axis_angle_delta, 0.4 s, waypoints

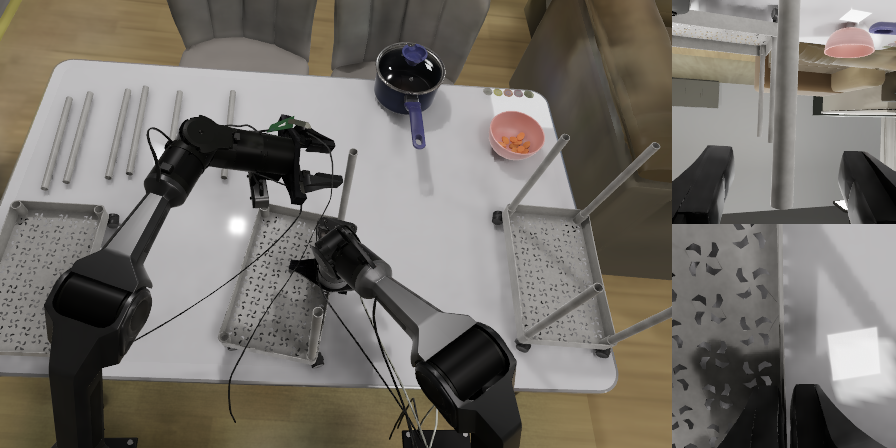R 341 -45 59, 12 -1 -99, -14 -99 0, 2. L 465 -20 269, 21 -89 -40, 97 23 1, 50. Camera -3 -2 919, 48 -4 -88, 5 -100 8

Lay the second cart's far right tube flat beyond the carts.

right position: -0.4 -0.4 -0.5; rotation: -0.73 0.62 -0.28 1.4; gripper: 0.0
left position: 0.6 -3.1 0.0; rotation: 0.13 0.78 -0.62 0.5; gripper: 3.6
